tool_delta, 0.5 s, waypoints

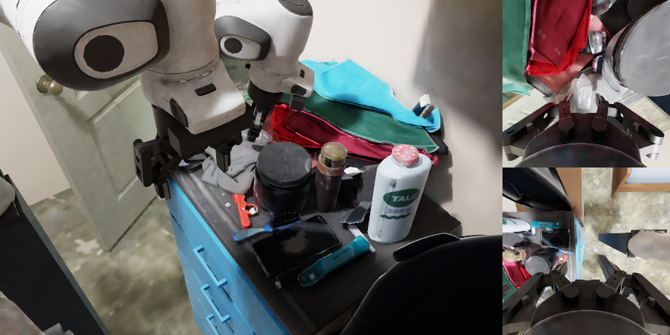R -79 438 385, 0 100 -2, -82 -1 -57, 85. L 8 635 718, -20 97 13, -17 10 -98, 47. Camera 744, 0 73 68, 100 0 0

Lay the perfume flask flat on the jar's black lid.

L502500520500500500501
